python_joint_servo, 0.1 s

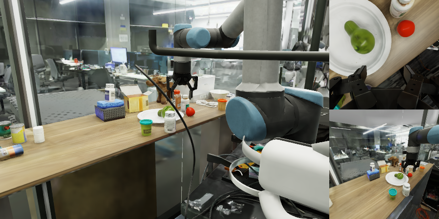R joints -201 -85 119 -124 -90 19, 479 -44 117, 0 0 -100, -64 -77 0, 67. Camera -206 704 343, 70 -66 -27, -69 -73 0
arm.servo_j([-3.515, -1.489, 2.078, -2.162, -1.572, 0.326])
arm.gripper.move(0.067)

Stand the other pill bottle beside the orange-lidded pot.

arm.servo_j([-3.323, -1.565, 2.175, -2.183, -1.574, 0.518])
